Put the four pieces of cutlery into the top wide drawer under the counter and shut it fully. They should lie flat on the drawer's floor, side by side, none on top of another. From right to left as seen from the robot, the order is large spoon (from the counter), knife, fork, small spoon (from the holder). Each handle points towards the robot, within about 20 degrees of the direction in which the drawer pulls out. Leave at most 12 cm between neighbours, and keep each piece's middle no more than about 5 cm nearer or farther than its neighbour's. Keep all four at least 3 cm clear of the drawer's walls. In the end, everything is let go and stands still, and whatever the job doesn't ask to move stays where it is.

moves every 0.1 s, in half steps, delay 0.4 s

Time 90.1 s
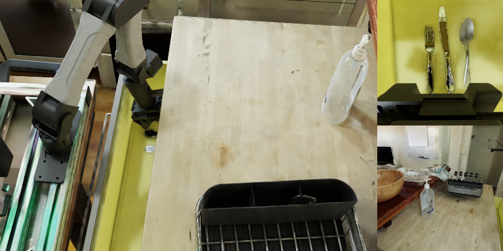C558 R471807440534593488487492401039

R497498505
R496500500
hold
hold
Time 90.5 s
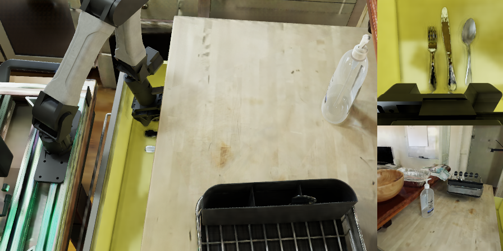C558 R471805443533594491487495401039

hold
hold
hold
R497500471482492504500
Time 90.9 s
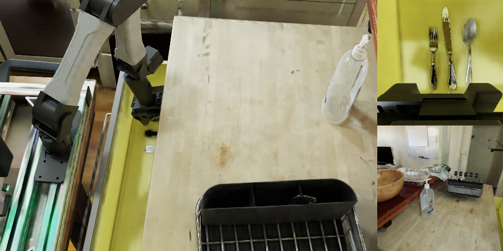C558 R471804443532594491488495401039

R494498444464484508500
R495498429452478508494
R502496424446472507494
R508498422445466505500
R509500421445462505500
R511500424446456503500
R516498432450452500500
